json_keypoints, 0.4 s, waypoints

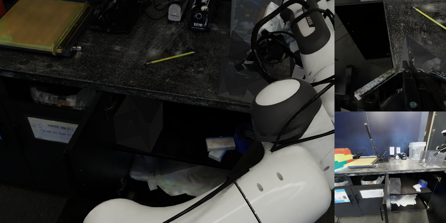R 730 -76 517, 5 72 -70, 100 -8 0, 4. Camera -192 -103 1228, 68 18 -71, 26 -97 0
{"arm": {"points": [723.5, -161.6, 600.6, 717.7, -74.8, 517.1, 741.5, -76.6, 517.0]}}

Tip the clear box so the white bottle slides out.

{"arm": {"points": [721.7, -147.6, 636.7, 720.3, -71.6, 543.3, 740.2, -72.5, 544.4]}}
